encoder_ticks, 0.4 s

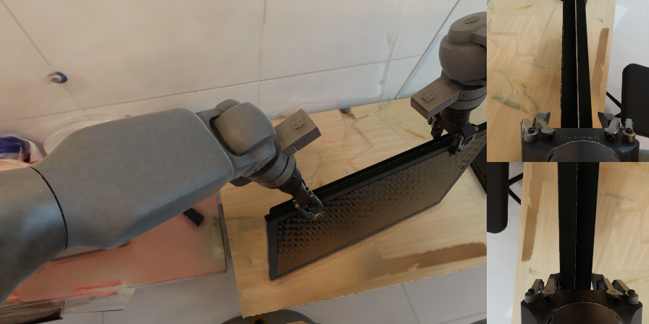R joints -82 -66 24 97 43 7 -64, 399 -461 298, -11 -34 -93, 96 21 -19, 44. L joints 91 80 -73 -109 -131 28 28, 329 -129 306, -8 -50 -86, -96 -21 21, 74. Camera 129 56 927, 45 -9 -89, -19 -98 0
1116,1292,2322,3155,2538,2122,1315,44,3078,2964,1216,807,556,2369,2367,74

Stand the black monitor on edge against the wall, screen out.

1121,1293,2319,3161,2535,2122,1318,20,3078,2965,1213,794,549,2358,2353,74
